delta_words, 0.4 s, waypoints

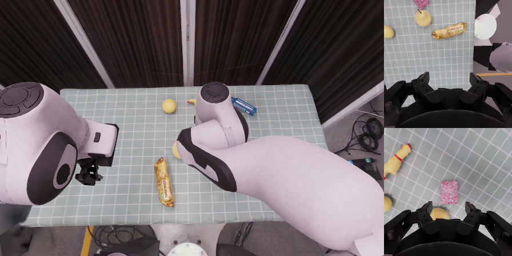R 56 778 286, 0 100 0, 51 0 -86, 70. L -246 596 152, 0 100 -2, -5 -2 -100, 85. Camera 901, 0 92 39, 100 0 0

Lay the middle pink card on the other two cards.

done
